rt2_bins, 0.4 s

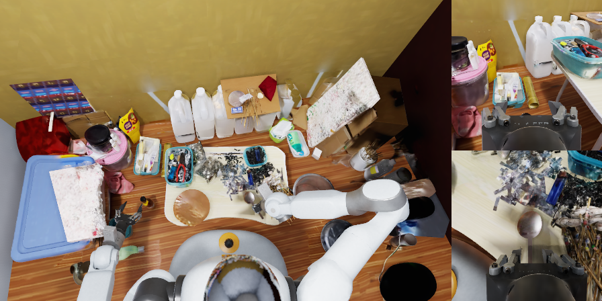R 359 -138 325, 23 14 -96, 53 -85 0, 37. L 370 451 310, 86 -12 -50, -14 -99 0, 75. Camera 46 39 1593, 43 -2 -90, 0 -100 2

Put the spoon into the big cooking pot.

0 132 132 104 127 128 129 192 128 128 128 128 128 128 66
